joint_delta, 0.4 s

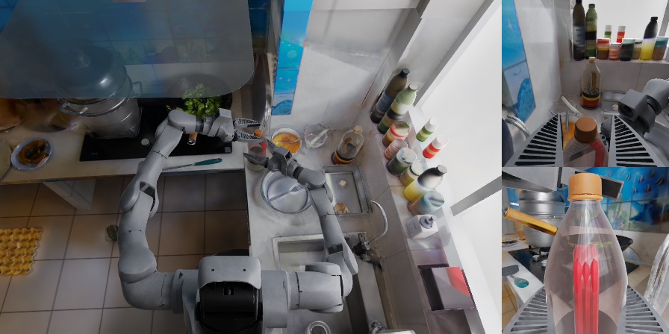R joints -39 -28 -15 -82 23 -6 40, 659 -71 137, 64 74 -20, 76 -65 0, 106. L joints -5 25 45 -60 -30 14 -66, 645 -87 272, 11 -93 -34, -99 -12 0, 70. Camera -92 -32 1322, 48 -2 -88, -1 -100 2

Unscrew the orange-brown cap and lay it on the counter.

R500500500500500500500459 L499502503499497499501430
